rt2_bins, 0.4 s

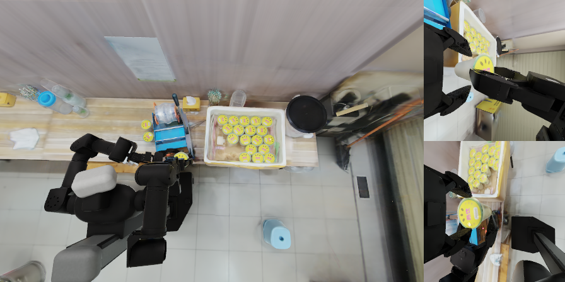R 204 -352 508, 28 0 -96, -1 100 0, 83. L 197 -353 467, -10 -94 -31, -99 11 1, 85. Camera 90 -529 1456, 22 0 -98, -5 -100 -1

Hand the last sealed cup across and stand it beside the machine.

0 128 128 128 128 128 128 67 127 122 128 128 128 128 27
